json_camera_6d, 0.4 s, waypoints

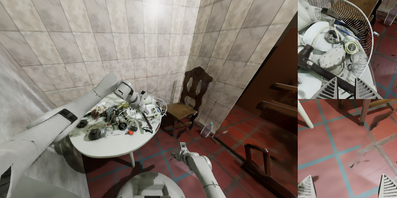R 265 513 778, 2 47 89, 100 0 -2, 119. L -23 113 692, 30 48 83, 79 37 -50, 29. Base. Camera 650, 1 -84 -54
{"right": {"position": [0.265, 0.513, 0.778], "rotation": [0.010, -0.885, 0.465, 1.000, 0.002, -0.019], "gripper": 0.119}, "left": {"position": [-0.023, 0.113, 0.692], "rotation": [0.541, -0.797, 0.267, 0.786, 0.367, -0.497], "gripper": 0.029}, "base": [0.000, 0.000, 0.000]}

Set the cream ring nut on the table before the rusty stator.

{"right": {"position": [0.265, 0.513, 0.778], "rotation": [0.010, -0.885, 0.466, 1.000, 0.002, -0.019], "gripper": 0.119}, "left": {"position": [-0.023, 0.113, 0.692], "rotation": [0.542, -0.797, 0.267, 0.786, 0.368, -0.497], "gripper": 0.028}, "base": [0.018, -0.007, 0.000]}
